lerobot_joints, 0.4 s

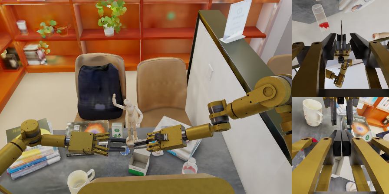R joints -147 -89 111 -90 98 -25 15, 500 13 211, 23 81 -54, 95 -6 31, 2. L joints 40 68 -55 -47 -119 66 -73, 509 79 204, 1 -99 -17, 95 -4 32, 28. Camera -111 15 1014, 76 -4 -65, -5 -100 1
{"right_j1.pos": -147.4, "right_j2.pos": -89.4, "right_j3.pos": 110.5, "right_j4.pos": -89.9, "right_j5.pos": 97.6, "right_j6.pos": -25.2, "right_j7.pos": 14.6, "right_grip.pos": 2, "left_j1.pos": 39.9, "left_j2.pos": 68.3, "left_j3.pos": -54.5, "left_j4.pos": -47.5, "left_j5.pos": -118.7, "left_j6.pos": 65.6, "left_j7.pos": -73.3, "left_grip.pos": 31}

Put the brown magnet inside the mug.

{"right_j1.pos": -147.4, "right_j2.pos": -89.4, "right_j3.pos": 110.5, "right_j4.pos": -89.9, "right_j5.pos": 97.6, "right_j6.pos": -25.2, "right_j7.pos": 14.6, "right_grip.pos": 0, "left_j1.pos": 39.8, "left_j2.pos": 69.8, "left_j3.pos": -54.0, "left_j4.pos": -47.3, "left_j5.pos": -118.3, "left_j6.pos": 64.3, "left_j7.pos": -73.3, "left_grip.pos": 26}
